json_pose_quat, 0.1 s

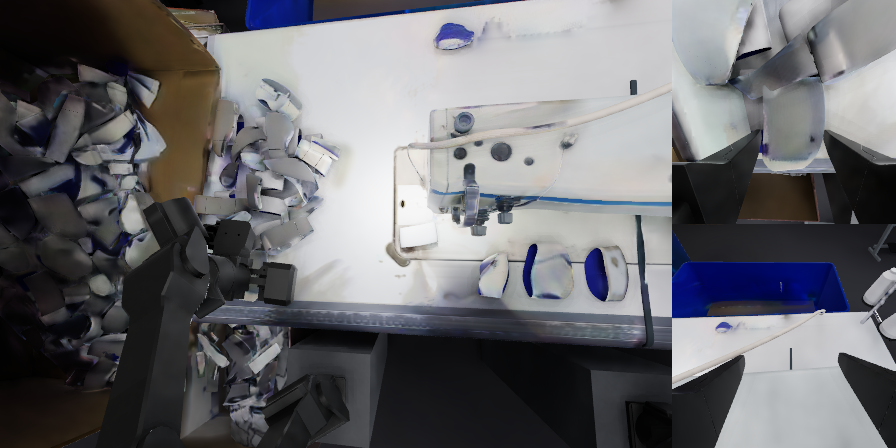R 357 -230 311, 78 1 -63, 0 -100 -2, 86. L 184 368 20, 0 9 -100, -9 -99 -9, 57. Camera 188 111 588, 16 19 -97, 3 -98 -18
{"right": {"position": [0.357, -0.230, 0.311], "rotation": [0.008, -0.902, 0.004, -0.432], "gripper": 0.086}, "left": {"position": [0.184, 0.368, 0.020], "rotation": [0.045, -0.998, 0.045, 0.004], "gripper": 0.057}}

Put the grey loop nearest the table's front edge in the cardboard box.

{"left": {"position": [0.184, 0.368, 0.019], "gripper": 0.052}}
